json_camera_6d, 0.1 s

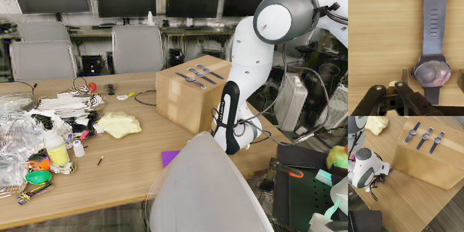R 182 152 1019, -10 61 79, -97 10 -20, 60. Camera 700, 3 -83 -55
{"arm": {"position": [0.182, 0.152, 1.019], "rotation": [0.203, 0.785, -0.585, -0.974, 0.101, -0.202], "gripper": 0.060}}

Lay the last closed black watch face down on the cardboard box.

{"arm": {"position": [0.183, 0.152, 1.017], "rotation": [0.199, 0.783, -0.589, -0.975, 0.098, -0.199], "gripper": 0.060}}
